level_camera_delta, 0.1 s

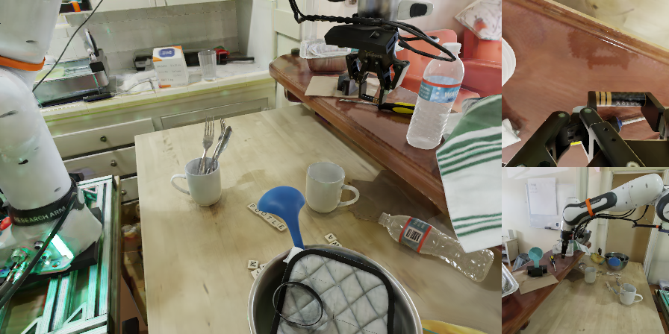R 274 281 680, 12 99 8, -64 1 77, 50. Camera 496, -3 57 82, 100 5 0

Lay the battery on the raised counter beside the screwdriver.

R527529496503490499460
